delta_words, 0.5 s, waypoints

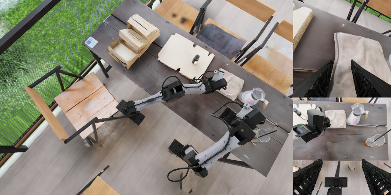R 455 906 141, 29 88 38, 80 0 -60, 94. L 519 1191 465, 55 61 58, 83 -28 -49, 45. Camera 1217, 0 96 27, 100 0 0

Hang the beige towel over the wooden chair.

L left 8 down 9 near 3 tipnear 2 cw 1 tipleft 5 close 45
